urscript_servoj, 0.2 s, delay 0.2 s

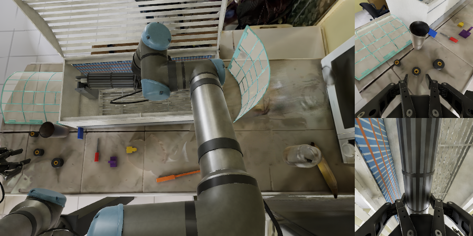R joints 94 -64 95 -122 -66 92, 610 -20 115, -2 39 -92, -100 -4 0, 64. L joints -19 -76 -146 -60 64 116, 312 440 68, 34 -35 -87, -69 -72 2, 53. Camera 295 -217 852, 21 4 -98, 0 -100 -5
servoj([1.6412, -1.1183, 1.6551, -2.1367, -1.1457, 1.6093]) # right
rq_move(67) # right
servoj([-0.3376, -1.3314, -2.5523, -1.0488, 1.1253, 2.0291]) # left
rq_move(102) # left

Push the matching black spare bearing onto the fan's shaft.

rq_move(183) # right
servoj([-0.3386, -1.3572, -2.5453, -1.0426, 1.1287, 2.1026]) # left
